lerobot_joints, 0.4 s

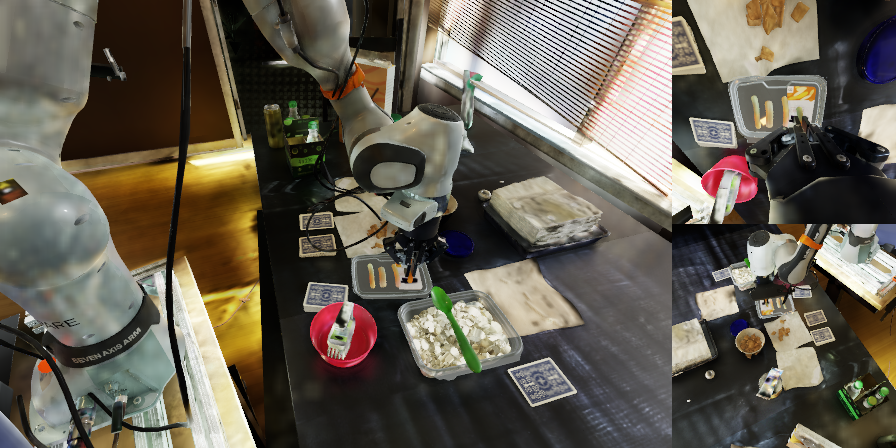R joints 22 32 -29 -128 27 151 96, 522 -91 34, -3 -2 -100, 85 -53 -2, 9. Camera 143 -413 572, 40 65 -65, 84 -54 -2
{"j1.pos": 21.7, "j2.pos": 32.0, "j3.pos": -28.5, "j4.pos": -127.5, "j5.pos": 26.7, "j6.pos": 151.0, "j7.pos": 95.6, "grip.pos": 10}

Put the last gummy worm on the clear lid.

{"j1.pos": 19.6, "j2.pos": 33.4, "j3.pos": -25.7, "j4.pos": -127.1, "j5.pos": 29.4, "j6.pos": 153.8, "j7.pos": 92.8, "grip.pos": 10}
